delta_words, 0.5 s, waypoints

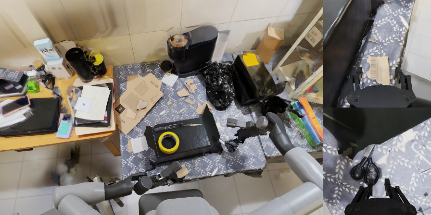R 399 1188 383, -26 96 8, 28 0 96, 24. L 73 1203 200, 68 65 35, 47 -2 -88, 71. Camera 1250, -2 90 44, 100 2 0

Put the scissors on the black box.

R left 1 down 7 near 1 tipaway 0 close 1 L right 1 down 8 near 1 tipaway 0 open 2
